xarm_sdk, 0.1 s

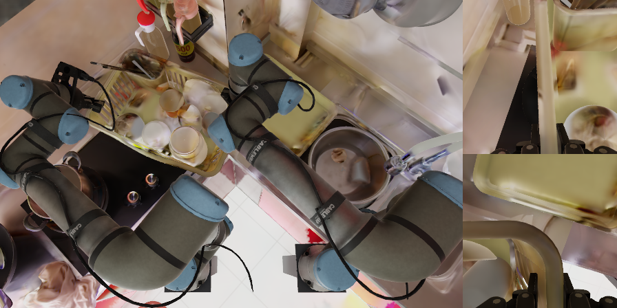R 458 28 308, -1 -1 -100, -42 -91 1, 24. L 500 487 307, 38 -17 -91, -42 -91 0, 18. Camera 32 32 1218, 30 4 -95, 0 -100 -4
right.set_servo_cartesian([458.1, 27.8, 307.6, 179.5, 0.3, -24.7])
right.set_gripper_position(237)
left.set_servo_cartesian([499.6, 486.7, 307.2, -180.0, -24.7, -24.7])
left.set_gripper_position(175)

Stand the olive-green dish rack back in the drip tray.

right.set_servo_cartesian([451.0, 14.1, 305.5, 179.9, 0.5, -25.7])
right.set_gripper_position(0)
left.set_servo_cartesian([498.5, 471.1, 306.1, -179.9, -24.9, -25.3])
left.set_gripper_position(5)
